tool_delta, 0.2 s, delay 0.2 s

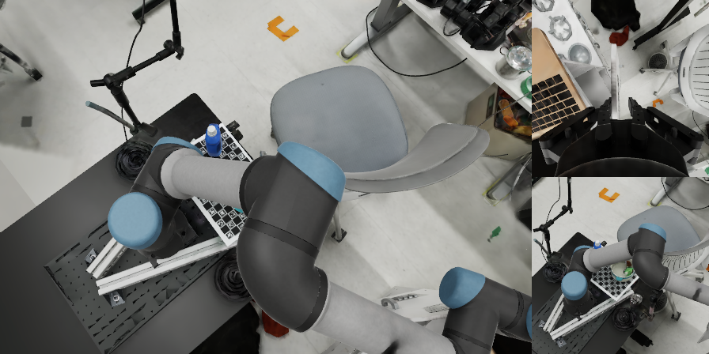R 469 922 -80, -1 100 0, -17 0 98, 32. Camera 1160, 0 97 26, 100 0 0

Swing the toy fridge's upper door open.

R494526495500499520499
